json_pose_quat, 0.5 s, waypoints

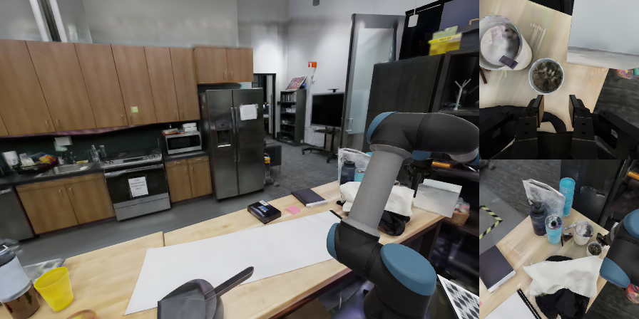R 732 -212 205, 27 -4 -96, -32 -95 -5, 30. Camera -550 202 683, 84 44 -31, 44 -89 -6
{"arm": {"position": [0.732, -0.212, 0.205], "rotation": [0.003, -0.977, 0.163, -0.140], "gripper": 0.030}}

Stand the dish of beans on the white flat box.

{"arm": {"position": [0.764, -0.230, 0.092], "rotation": [0.004, -0.977, 0.163, -0.140]}}
